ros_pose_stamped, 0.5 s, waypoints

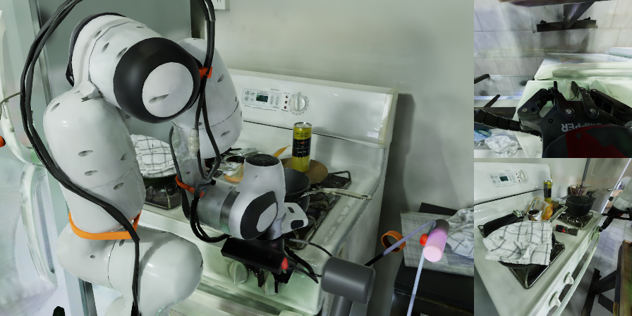R 333 -119 -50, 13 -2 -99, 6 100 -1, 40. Camera -484 -442 656, 82 41 -40, 44 -90 -1
pose: {position: {x: 0.3325, y: -0.1186, z: -0.0496}, orientation: {x: 0.031, y: 0.997, z: -0.007, w: 0.067}}
gripper: {position: 0.0402}

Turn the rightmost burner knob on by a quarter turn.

pose: {position: {x: 0.3328, y: -0.1104, z: -0.0519}, orientation: {x: 0.026, y: 0.997, z: -0.002, w: 0.078}}
gripper: {position: 0.0000}
